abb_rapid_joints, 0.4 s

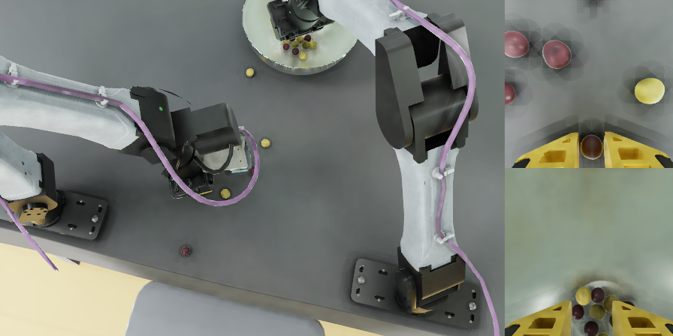R joints 35 126 99 -39 1 1, 424 -19 51, 33 21 -92, 55 -84 1, 23. L joints -65 87 40 -32 0 0, 111 70 13, 8 -18 -98, -91 -42 0, 12. Camera -157 -78 858, 34 7 -94, 23 -97 0
T_ROB_R: MoveAbsJ [34.9,126.2,98.7,-39.4,0.8,1.1], vmax, fine, tool0;
T_ROB_R: g_MoveTo 23.3;
T_ROB_L: MoveAbsJ [-65.0,86.6,40.3,-32.0,0.3,0.4], vmax, fine, tool0;
T_ROB_L: g_MoveTo 12.4;

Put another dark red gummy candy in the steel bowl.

T_ROB_R: MoveAbsJ [34.1,103.9,81.2,-35.4,0.6,0.8], vmax, fine, tool0;
T_ROB_R: g_MoveTo 24.0;
T_ROB_L: MoveAbsJ [-57.8,76.8,40.7,-33.9,0.0,0.6], vmax, fine, tool0;
T_ROB_L: g_MoveTo 0.0;
